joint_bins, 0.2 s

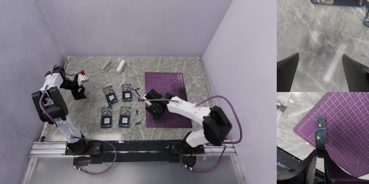R joints 46 82 52 -46 -1 0, 176 -124 70, 18 18 -97, 72 -69 0, 16. L joints 19 104 75 -59 43 84, 348 341 91, 27 -63 -73, -91 -41 1, 86. Camera -181 10 954, 52 -3 -85, -1 -100 3

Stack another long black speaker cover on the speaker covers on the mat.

127 131 122 137 127 127 0 128 128 128 128 128 128 255
